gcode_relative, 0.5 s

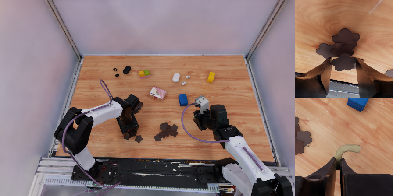R 252 -207 94, 66 43 -62, 56 -83 1, 9. L 210 128 27, 3 1 -100, 43 -90 1, 40. Camera -144 -19 973, 51 6 -86, 2 -100 -5

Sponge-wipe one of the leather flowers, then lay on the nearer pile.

T1 G91 G1 X0.0 Y-0.6 Z-0.1 A0.0 B0.0 C0.0 S0.0
T2 G91 G1 X0.2 Y-0.4 Z0.4 A-0.1 B-0.3 C-0.2 S27.4
